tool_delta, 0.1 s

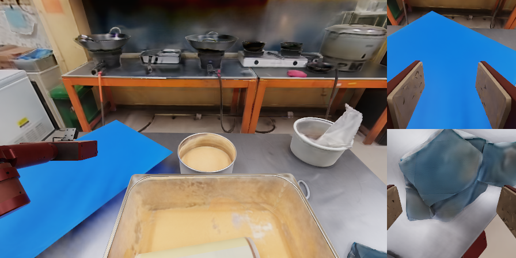R 492 482 159, 21 97 12, 55 -2 -83, 74. L -333 365 434, 0 58 82, 100 0 1, 40. Base. Camera 615, 0 57 82, 100 1 0

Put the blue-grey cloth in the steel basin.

R502497507501497501499 L500500500500500500501 B500500500
